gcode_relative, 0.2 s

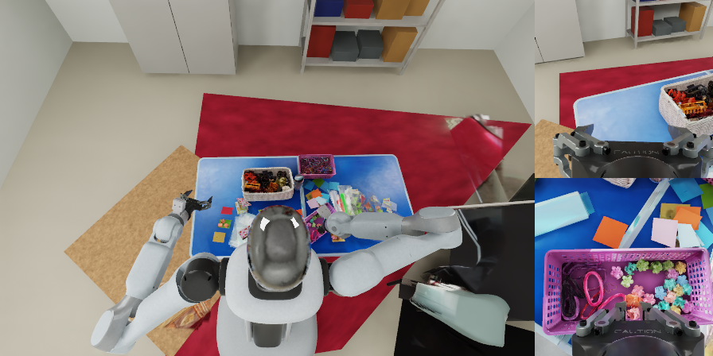R 310 -257 85, 26 4 -97, 56 -82 11, 18. L 417 316 242, 77 -24 -59, -30 -95 -1, 101. Camera -117 35 1432, 46 -2 -89, 0 -100 2

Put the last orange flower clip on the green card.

T1 G91 G1 X1.6 Y28.0 Z9.2 A0.5 B-0.1 C5.9 S5.0
